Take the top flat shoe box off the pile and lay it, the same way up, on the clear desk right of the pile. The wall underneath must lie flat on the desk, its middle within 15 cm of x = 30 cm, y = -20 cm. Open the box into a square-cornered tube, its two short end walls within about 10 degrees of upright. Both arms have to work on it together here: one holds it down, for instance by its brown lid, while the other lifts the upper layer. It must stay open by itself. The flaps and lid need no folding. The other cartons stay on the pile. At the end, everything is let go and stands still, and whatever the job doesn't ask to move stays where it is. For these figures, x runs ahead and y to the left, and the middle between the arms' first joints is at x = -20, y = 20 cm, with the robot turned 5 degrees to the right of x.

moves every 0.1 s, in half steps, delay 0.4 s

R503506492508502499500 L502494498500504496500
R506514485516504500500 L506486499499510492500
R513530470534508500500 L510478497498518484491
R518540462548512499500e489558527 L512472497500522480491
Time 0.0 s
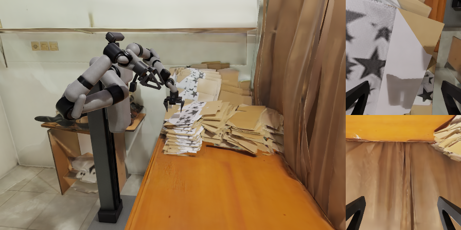C520 R488555487577563491511501599089e395572459 L503623594500600500401500512089e457534654

R528552461564514499500e489568533 L514466497500524478486e469448495
R539552468574514496500 L518462496497528474492e463442494
R551558485578514500500 L526454499499528472487
R558560494579514504500 L528452501501528470492
R561560510576512512500 L520456496499528472487
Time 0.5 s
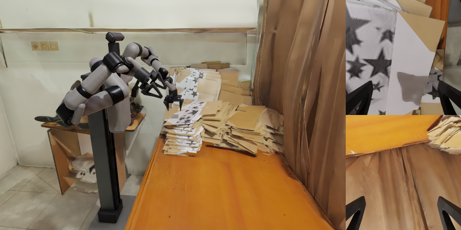C520 R492564480577564507518468593089e393580463 L504619592511599498404511527076e452530655

R564558513574514516500 L509464493498528478492
R561562522571516525500e519510492 L514466499498522480490e463466492
R557564528568514531500e525506487 L510472499498518482495e469468489
R551564527562516538491 L517476506500512486500
R547566525559518542491 L518478498501508488500
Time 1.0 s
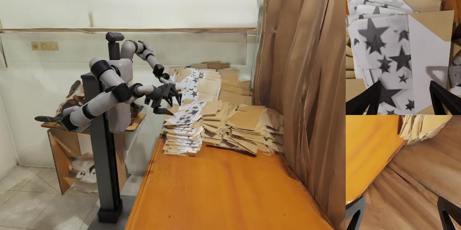C520 R508579480576552538531418549089e394589466 L508609590530595491419531549055e443521655

R535574528557520548486 L510490503501504494500
R529578527556520550492 L508494503
R517578528554520553487 L506494503
R509578527554522557492 L507496505e499484488
R499574532555522559487 L507496505e500482486
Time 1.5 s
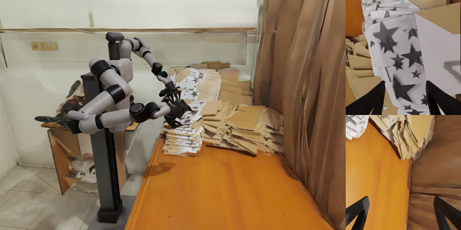C520 R520597488566549557564423491076e399589463 L508606589537592486427538557050e438516654

R494574537553522561492 L508494501
R487564544553520561487e519500494 L503494494
R483556548553522559491e518504498 L496502498
R480548558553520559487 L496502498
R475542569553518559492
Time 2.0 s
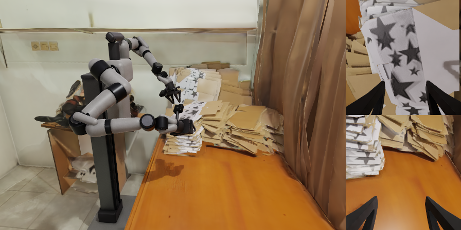C520 R522614496555548569584472453056e404590462 L509606591537592488427538557050e437514653

R476526579548516553487 Le503486488
R475516585546512551491 L500504504e503486488
R472508594543506548487 L506496503
R470502598539502544492 L506496499
R467498602533498541495
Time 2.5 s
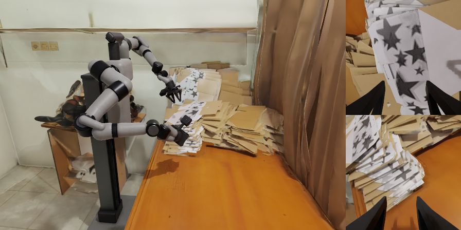C520 R515628514542536583568548445033e409594464 L508605590537592486427538557050e438514652

R465496606528494537500
R459494603522490534500e516526533
R454494599517488530500e513522531 Le501488490
R453498588511486525500 Le501486490
R450500580506486521500
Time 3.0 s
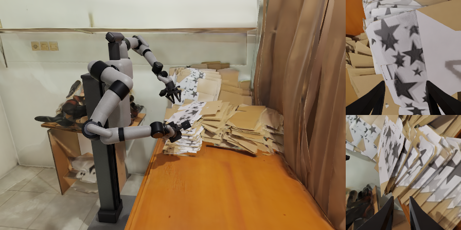C520 R506628539531521593540585467019e412603473 L509605590538591487428538557050e438512651

R455500565504488518500
R459502553501488514500
R472504535501492508500
R480504522499494506500
R489506509
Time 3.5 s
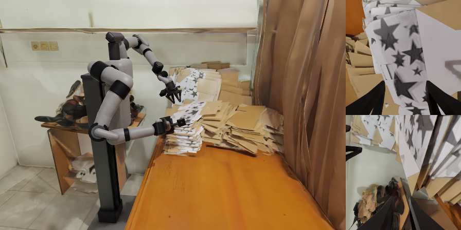C520 R495627560517517597525595479019e415608480 L509605590538592487427538557050e438511650

R493504507
R496504502
R496504502
R494506503
R494506503
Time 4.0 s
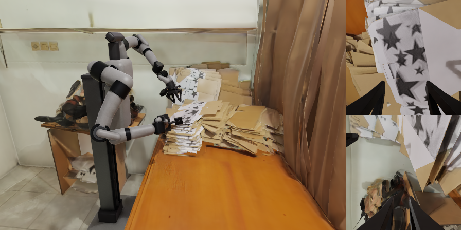C520 R491626566511517598520596481019e415610483 L510605590538591487428539557050e438511650

R496504502
R498504500
hold
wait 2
R497512506506502499500
R493524513512504499500
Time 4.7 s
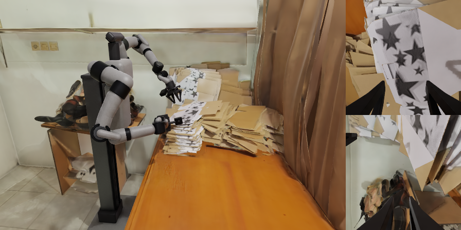C520 R490627566510518598520596480019e414610484 L509605590538591487428539557050e438511650

R490540519516508498500
R488548521520510498500
R486548524520510498500
R488546523520508498500
R495530527514506499500
R503518528508504499500
R509500529504504498500
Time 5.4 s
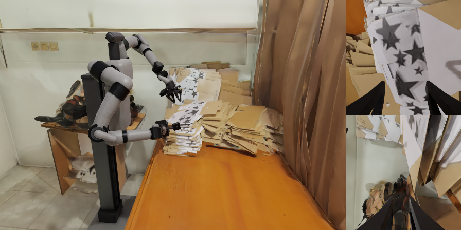C520 R487637570515505599521597492019e411611487 L509605590538591487428539557050e438511650

R511494531
R511494529
R511496527
R510496517
R509496511
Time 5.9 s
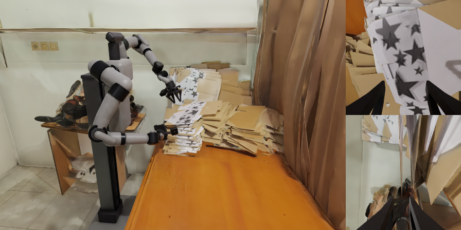C520 R487640578517497598521598499019e409613491 L509605590538591487428539557050e438511650

R509498505500502498481
R506498501500502498481
R506500497500502498494
R506498497
R506498497
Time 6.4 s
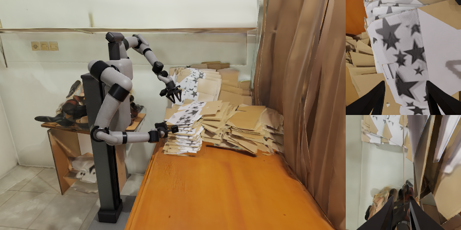C520 R487640583517496598520598500006e410614495 L509605590538591487428539557050e438511650

R506500497
R501502492
R496500484
R491502477
R491502469
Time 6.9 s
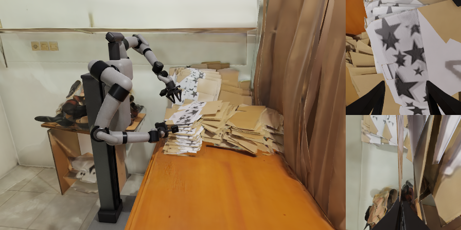C520 R487640582518497598520598500002e410614495 L509605590538591487428539557050e438511650

R489500477
R490500483
R505496489502498500517
R519494490500498500517
R537488488500498500513
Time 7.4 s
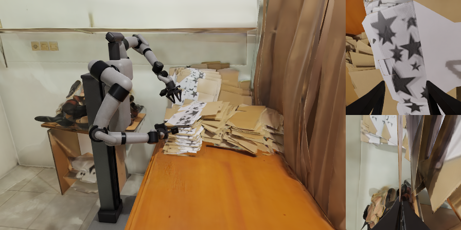C520 R487641578518498598522598498002e409613492 L509605590538591487428539557050e438511650

R548488483500496500500
R554484482
R556484482500496500500
R553482484
R553484484500496500500
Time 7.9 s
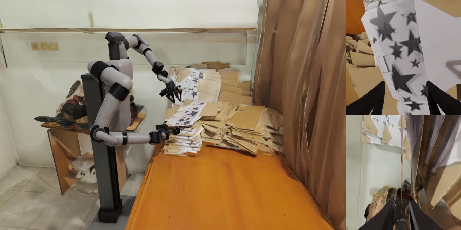C520 R492640574517498599521598498017e413613490 L509605590538591487428539557050e438511650

R537486490
R523488493
R508492497502498500483
R500498500502496502483
R498498500502498502494
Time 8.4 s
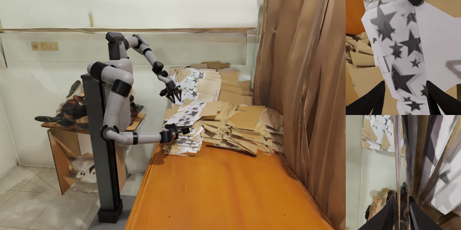C520 R504637570515500599522598497017e424612490 L509605590538591487428539557050e438511650

hold
hold
hold
hold
hold
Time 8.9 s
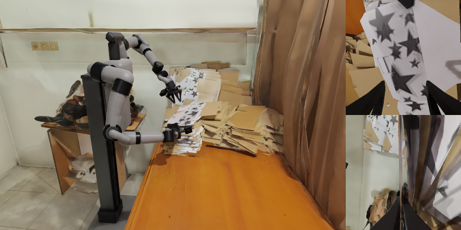C520 R506636570514498599522598498003e427612490 L509605590538591487428539557050e438511650

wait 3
R496488498
R494474497
R491456493 L497500492498502498500
R485448490 L495500487
R479454470500506502497 L489498469492506499500
R475466452500510502497 L483498452488512497500
R470486425501516506497 L477496434485514496500
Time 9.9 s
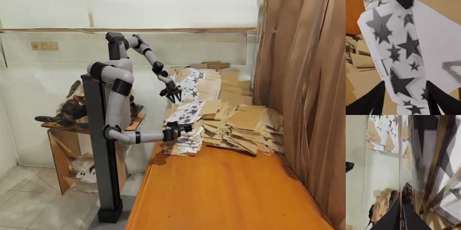C520 R505631570514497599522598500003e425612489 L510605590539591486428539557050e439511650

R466498407501518508497 L472498425484518498500
R464510391501522510497 L469498417482520498500
R460510390503524510497 L471498419479518496500e537500486
R460506390505526510497 L467498413479520496500e542500481
R460506392505524510497 L467498417482520498500
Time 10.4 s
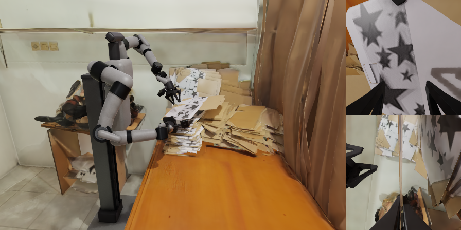C520 R500622554525497597520598498003e412611486 L506604579540588474434547559050e442511649

R464506393505524508497 L471496419481518496500
R465504395505524508497 L465502415482518498500
R464506393505524510497 L471510417481518496500
R466508387505526510497 L476518422483516496500
R468506387505526508497 L476540428486514498500e582544457
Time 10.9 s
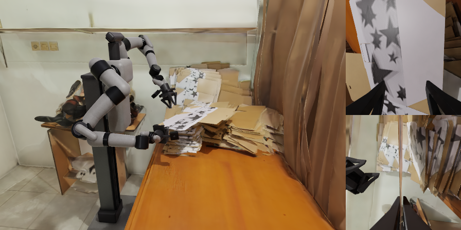C520 R493623524547497588513599496003e393605482 L500604560537581454445559560050e452514645

R468502387505526508497 L485552431487512495500e585556449
R468504389505526508497 L483564433490510497500
R470504391505524506497 L473572435492510501500
R472520406505522508497 L477574434490510499500
R473534416501522510497 L477572432490510497500
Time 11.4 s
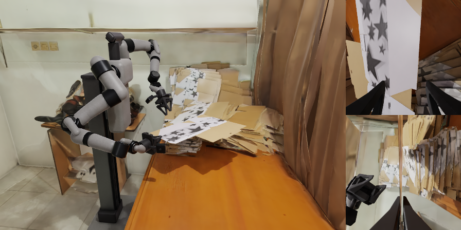C520 R484624495565499576505600497004e383601483 L495609541534571439456570557050e468524638

R476562444497516512497e501506508 L477572432490510497500
R478582460495514513497e503510510 L476570430488512499500e520608462
R481590476495512511497 L479570432488510499500e509610467
R484588478493512509497 L479570434490508499500
R488576483495508507497 L473570435490510501500
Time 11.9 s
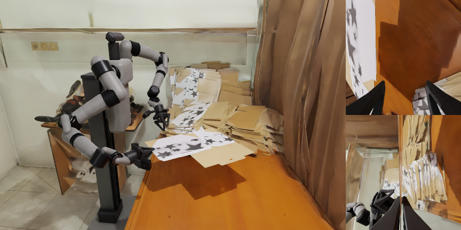C520 R477631472579505561496600497004e381599484 L490629526529567432461573555050e482544625

R493564487496506504497e517514506 L476562430488510499500
R499542490e519518508 L482550442488508497500e483580470
R509524491 L483540450490506499500e478570480
R508514497 L484528467494504501500
R504512496 L490522481
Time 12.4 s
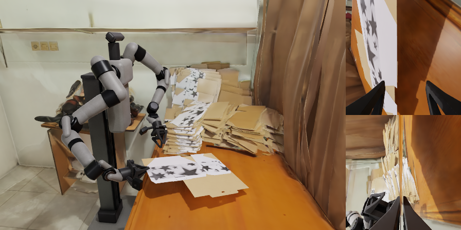C520 R471654468582514555486599496004e381601485 L486648511525561425467578552050e484566615

R503502494 L497506486
R505500493e509508505 L499500492
R506498495e507508507 L502498496e495508507
R506498497 Le495508507
hold
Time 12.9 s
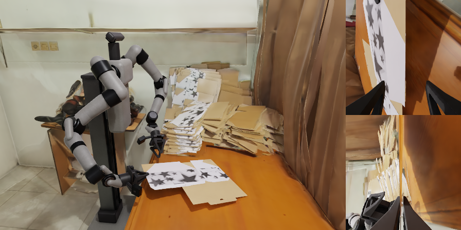C520 R472658468583513554486599497004e384603485 L484654504523557421469581550050e482577611

R502498496
hold
hold
hold
L500496498
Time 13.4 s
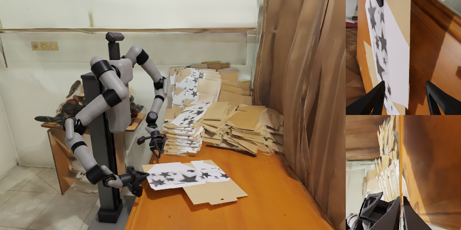C520 R472658468583513554487599495004e384603486 L484654503523556420470582549050e481578610

L498496498
hold
hold
hold
L505508491
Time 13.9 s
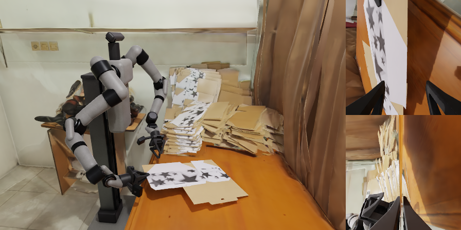C520 R472658467583513554487599495004e385603486 L484654503522556420470582549050e481578610

L510516483500502500500
L520528476
L520528466500504500500
L516522460
L514514460e489526475
L512506459e489524477
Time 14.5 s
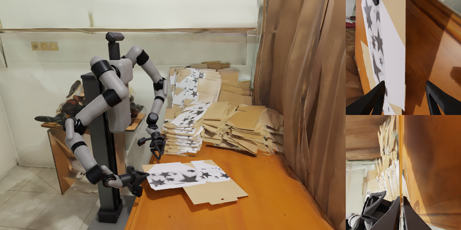C520 R472658467583513554487599495004e385603486 L486657501522557420470581549050e480580608

L510504461
L509498471502500500494
L512486477500500498494
L511476489500500498490
L510470497500500500494
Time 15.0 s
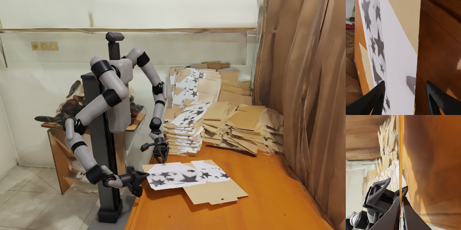C520 R472658467583513554487599495004e385603486 L489660492520557420470581550050e479584603

L510468497500500500494
R498502502 L510472495
R498504502 L510480495498498498462
R498504502 L508486495498498498463
R498506502 L507486493498498498478
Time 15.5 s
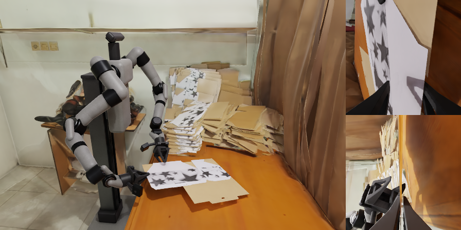C520 R473657467583512554489599496004e385603486 L490656489519558421470581551038e480584601

R496502504 L505486491496500498492
L505490493498500498494
L508492495498498498494
L506494495498500498495
L504494496
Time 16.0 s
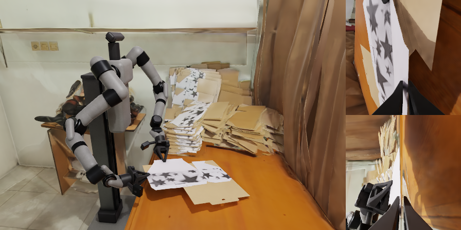C520 R473657466583513553488599494005e385603485 L490655490519558421470580552006e481583602

L504496498
hold
hold
hold
hold
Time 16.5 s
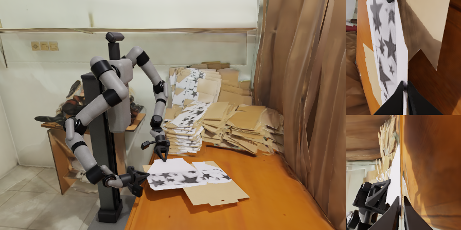C520 R473657466583513553488599495005e385603485 L491654489520557420471581551004e481582601

R500500500500500500518
R500500498500500500518
R495498492500500500514 L498504502
R489496487 L495510509
R483496476498500502500 L497508506
R482496464494500505500e505498493 L498506502
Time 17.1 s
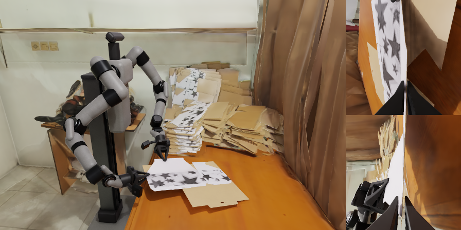C520 R473658466583514553487599495014e385603485 L491653488520556420471582550003e481582601

R496492448485502512500e516504496 L498506500
R518488440479504514500 L498508502
R541480429470504517500 L500510502504498498498
R550476424466506520500 L500514502504498496498
R560474421464506520500 L502518502503498494498
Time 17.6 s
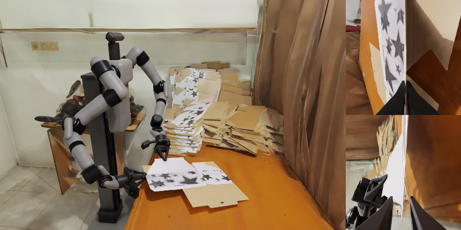C520 R469657461583520553483598491021e386603484 L491652488520556419471582549002e481582601

R565478427464506520500 L494520499505502493498
R572488440468504518500 L494520499505500493498
R577498453473504515500e560500475 L496518498503500494498
R587514471479504512493e562496475 L494516497504502496498
R592520472479504510493 L496516496503502494498
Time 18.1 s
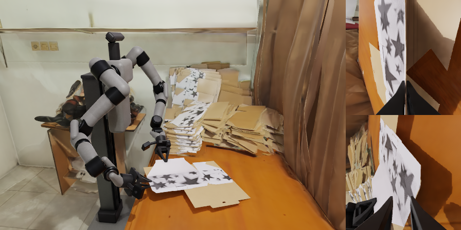C520 R478654444579546540466588467021e395605482 L492654488523557421473582551002e481583600

R592520472477504511491 L494516497503500494498
R598516473477504511500 L492516497503500494498
R594520476481504510495 L493512495
R592520476481504510500 L496512496504502496498
R588514474481504508493 L496508496
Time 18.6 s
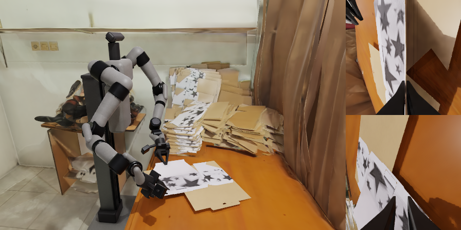C520 R500658436571565525453571448012e413605477 L492659487526558423477581553002e480584597

R584510477483504508500 L494506499
R560506481487504505500 L496504498
R539500486490502503500 L496504498
R517498490 L496502498
R503502492 L496502500
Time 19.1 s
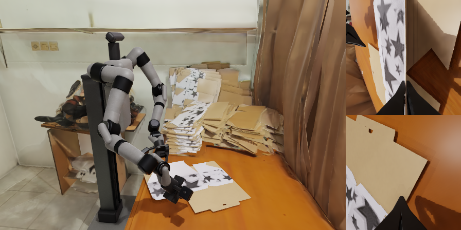C520 R521665432565575513445557440000e430602474 L492660487527558423479581554002e479585596

R501500494 L496502500
R499502494
R499500494
R499502494
R498502496
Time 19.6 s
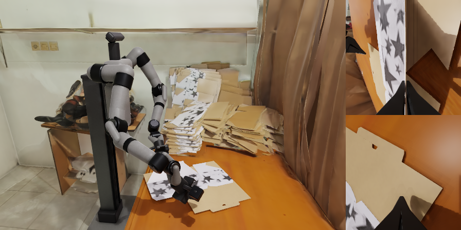C520 R527665431564576510444555438000e437599473 L491661487527559424479581555002e479585596

hold
hold
hold
R500510498
R500522498
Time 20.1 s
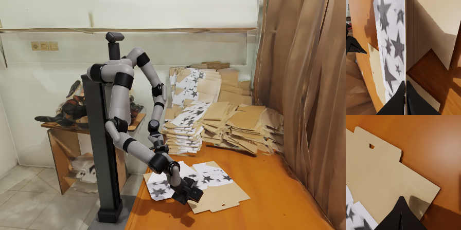C520 R526666430563577509443554438000e437599473 L491661487527559424479581555002e479585596

R500526500
R502522502
R506514499
R502514500
R498514502
R498514502
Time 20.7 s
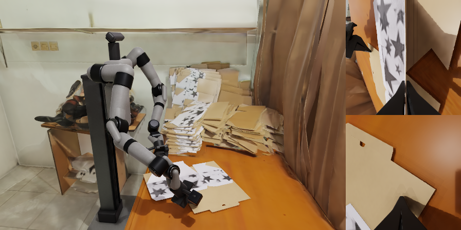C520 R526670430563577508443554438000e438598473 L491661487527559424480581555002e479585596

R498510502
R494510503
R494510503
R494510503
R494510503 L500492500
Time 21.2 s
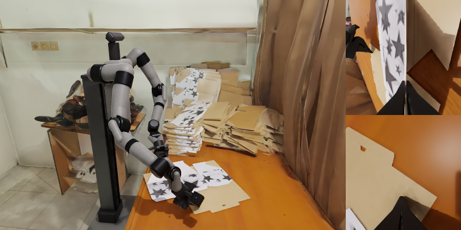C520 R528671429564576508444554438000e440597473 L491661487527559424480581555002e479585595

R492508503 L502482500
R494508503 L504466500
R494508505 L502454498
R494508505 L508446501
R494508503 L515442504
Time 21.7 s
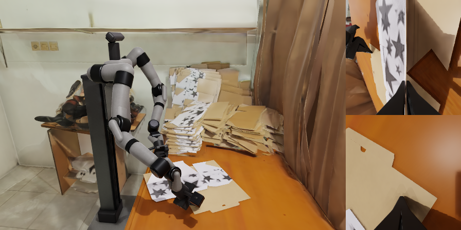C520 R528671429565576508444554438000e440597473 L491660486527559424479581555002e480584596

R494508505 L525434511
R492508503 L536428516
R494508505 L546428517
R494506505 L552428517
R494506505 L561436522
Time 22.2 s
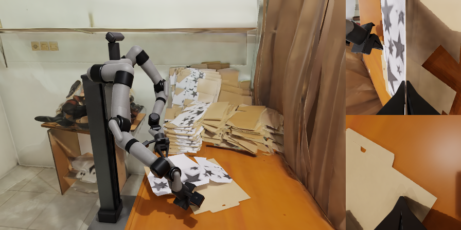C520 R528671429565576508444555438000e440597473 L494647487527558423480581554002e483577600

R494506503 L569442525
R496506502 L571454525
R496506502 L573462524
R496506502 L563472521
R496506502 L556480518
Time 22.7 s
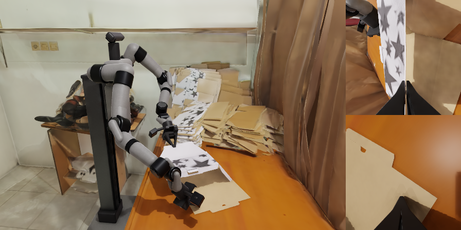C520 R528671429565576508444554437000e440597473 L506632492526559423480581555002e488566607

R494506503 L550486515
R494506503 L546488515
R496506502 L534492512
R496506502 L525494509
R494506505 L517494504
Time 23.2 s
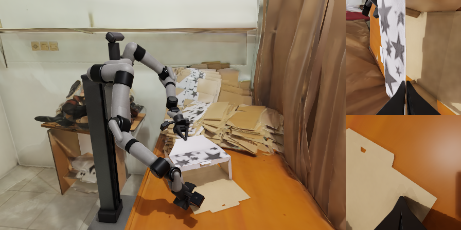C520 R528671429565576508444555437000e440597473 L520627496526559423480581555002e489560610

R494506503 L512494503
R496506502 L510494503
R496506502 L510494503
R494506503 L510494503
R494506503 L508494501
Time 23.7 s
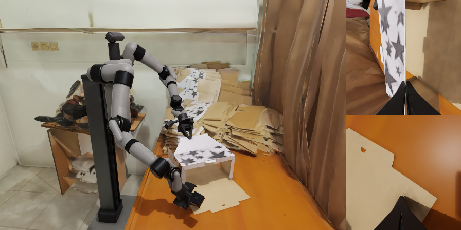C520 R528671429565576508444555437000e440597473 L523627498526559423480581555002e489560611

R494506503 L508494501
R496506502 L506494501
R496506502 L506496501
R496506502 L504498502
R494506503
R494506503
R494506503
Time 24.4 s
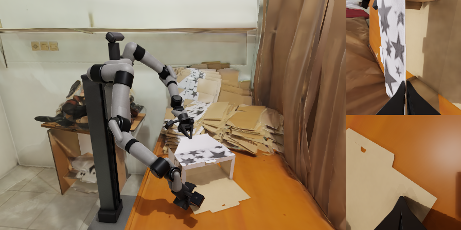C520 R528671429565576508444555437000e440597473 L524626498525559423480581556002e489559611

R494506503 L502498500500500498523
R496506502 L502498502500500498523
R496496502 L497494508500500500521
R494488503 L485492514500500500506
R494468501502502500514 L479480526500502500514
R496452498502502500509 L473470533498502500512
R502434496502500496526 L472472541500502502518
R506426495501500494519 L473476545502502502512
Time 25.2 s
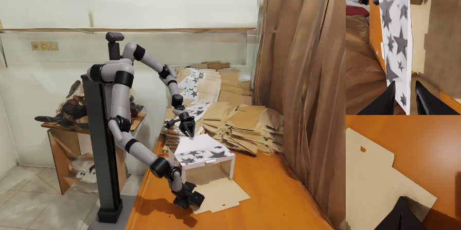C520 R527671429564577508444553437000e439598473 L526624500528559424480581555026e489557613

R504426496499500494532 L476476539500502502517
R502432498500500496522 L478478535500502502512
R500452502502500498514 L478488522500502502507
R504462500 L479494512
R508472499 L478500502
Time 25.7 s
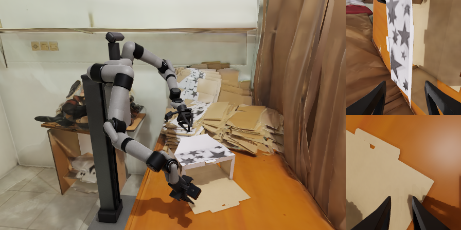C520 R524659429563577507442553438036e435600474 L523616510528558424480581555052e487550621

R510480497e509502507 L480504498
R510482497e511502507 L481506496
R514480499 L481506496
R514478499499498494500 L481506496
R514478497499498494500 L481506496
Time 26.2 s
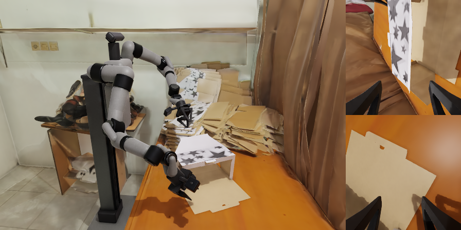C520 R522655429562578508441553438049e434601475 L522613514529558424480581555058e485546625

R512482497 L488502497
R506488497 L494502497
R502494498 L496502498
hold
hold
